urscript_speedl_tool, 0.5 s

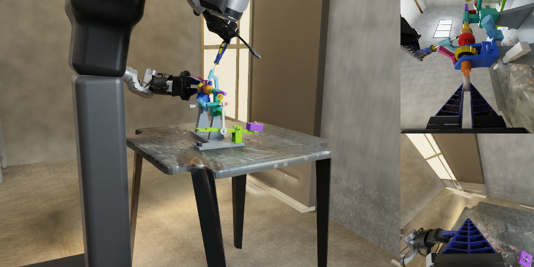R 109 -38 1425, 32 44 84, 81 32 -48, 0. L 19 139 1506, 87 0 -49, 0 100 -1, 15. Camera 325, 0 22 98, 100 0 0

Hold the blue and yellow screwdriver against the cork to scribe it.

speedl(in_tool([0.054, -0.003, -0.007, 0.00, -0.01, 0.00]), a=5) # right
rq_move(218) # right
speedl(in_tool([-0.003, -0.002, -0.037, 0.00, -0.01, 0.00]), a=5) # left
rq_move(193) # left
